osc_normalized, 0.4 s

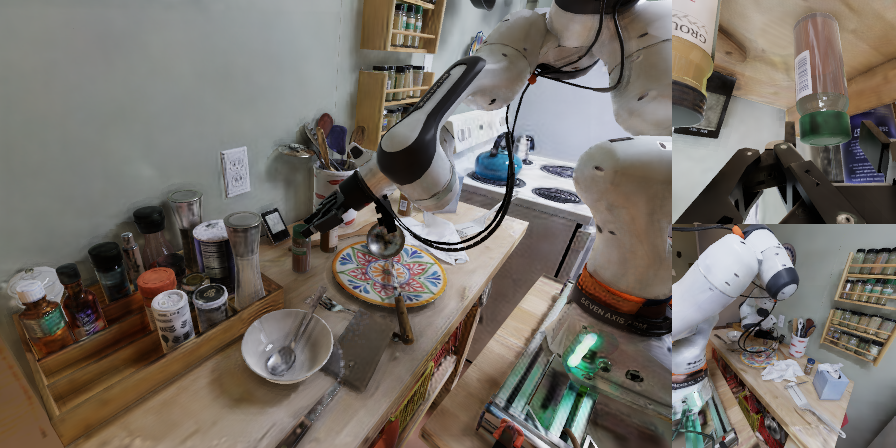R 520 234 116, 53 53 -66, -69 72 1, 53. Camera 28 646 459, 62 -63 -46, -69 -72 5

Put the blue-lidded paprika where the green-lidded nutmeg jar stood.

[-0.095, -0.449, 0.399, -0.011, 0.036, -0.232, -0.44]
